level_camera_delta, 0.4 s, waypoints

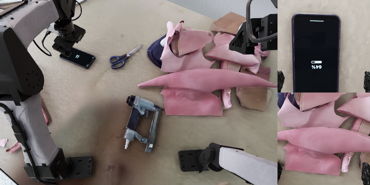R 291 257 242, -3 89 46, 100 0 8, 94. L -295 491 432, -28 94 21, 40 -8 91, 93. Camera 566, 2 92 39, 100 -2 0

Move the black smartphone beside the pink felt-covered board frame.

R500500500 L505487490500499501501
